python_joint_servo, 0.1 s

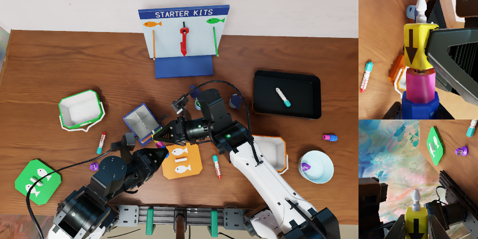R joints 32 90 63 -16 -63 53, 249 69 249, -17 94 -31, 0 -32 -95, 15. L joints -35 43 42 -32 16 -85, 201 58 256, 53 -68 -51, 35 -37 86, 23. Camera 145 6 874, 25 1 -97, 3 -100 0
right.servo_j([0.553, 1.575, 1.101, -0.280, -1.105, 0.928])
right.gripper.move(0.015)
left.servo_j([-0.616, 0.743, 0.731, -0.555, 0.274, -1.490])
left.gripper.move(0.023)

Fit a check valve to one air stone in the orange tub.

right.servo_j([0.554, 1.540, 1.062, -0.276, -1.115, 0.934])
right.gripper.move(0.000)
left.servo_j([-0.616, 0.744, 0.731, -0.553, 0.261, -1.488])
left.gripper.move(0.000)
